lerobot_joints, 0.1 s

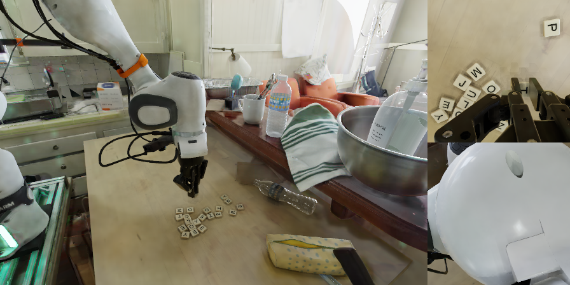R joints -3 10 -10 -142 6 154 39, 469 -110 40, 2 0 -100, 85 53 2, 17. Camera 300 -608 472, 38 81 -45, 91 -42 1
{"j1.pos": -2.6, "j2.pos": 9.9, "j3.pos": -10.4, "j4.pos": -142.2, "j5.pos": 5.8, "j6.pos": 153.6, "j7.pos": 39.0, "grip.pos": 19}

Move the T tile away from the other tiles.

{"j1.pos": 2.6, "j2.pos": 5.6, "j3.pos": -11.4, "j4.pos": -145.3, "j5.pos": 3.1, "j6.pos": 151.1, "j7.pos": 63.5, "grip.pos": 0}
